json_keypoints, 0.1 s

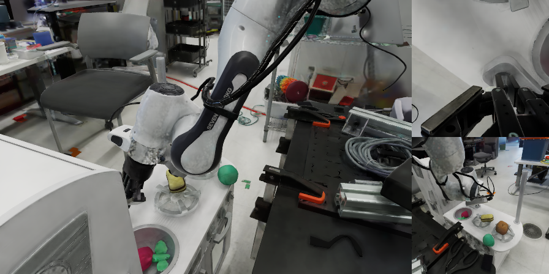R 705 145 61, 32 21 -92, -74 67 -11, 10. Camera 291 522 598, 36 -76 -54, -90 -43 0
{"arm": {"points": [665.7, 119.5, 171.6, 715.8, 134.5, 62.6, 693.5, 154.7, 59.3]}}

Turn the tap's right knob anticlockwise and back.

{"arm": {"points": [669.5, 119.2, 170.5, 722.1, 136.4, 62.9, 696.0, 151.9, 57.0]}}
